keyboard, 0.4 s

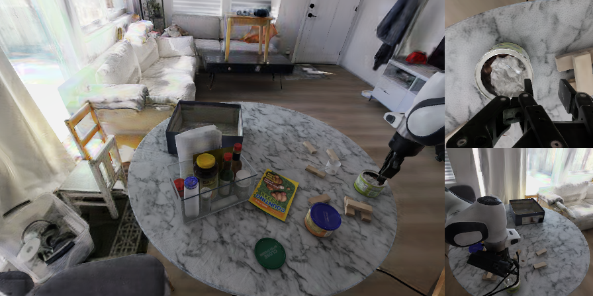R 556 486 495, 3 100 1, -61 3 -79, 35. Camera 604, 4 63 78, 100 -6 0

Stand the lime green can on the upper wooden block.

> d2 f4 w2 e1
